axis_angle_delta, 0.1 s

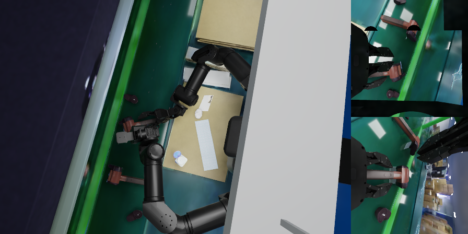R 535 -31 54, 78 45 -43, 50 -87 1, 59. L 541 59 170, 37 11 -92, 34 -94 2, 16. Camera 297 104 1308, 4 -17 -98, -98 -22 0

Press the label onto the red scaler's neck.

right position: 0.0 -0.1 0.8; rotation: 0.49 -0.63 -0.61 0.3; gripper: 6.0
left position: -0.5 1.5 0.2; rotation: 0.61 0.53 0.59 0.8; gripper: 1.7
